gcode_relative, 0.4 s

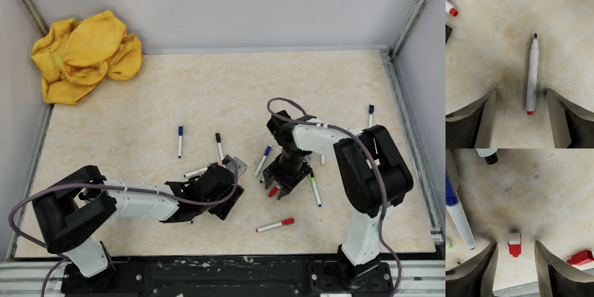R 236 -141 14, -8 5 -100, -70 -71 2, 39. L 211 7 19, 52 -42 -75, -64 -77 -2, 52. Camera -162 -22 975, 48 3 -87, 0 -100 -3

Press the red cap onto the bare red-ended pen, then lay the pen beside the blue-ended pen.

T1 G91 G1 X0.0 Y0.0 Z0.0 A0.0 B0.0 C0.0 S37.8
T2 G91 G1 X-0.3 Y-0.4 Z-0.1 A-0.3 B-0.1 C-0.1 S52.1
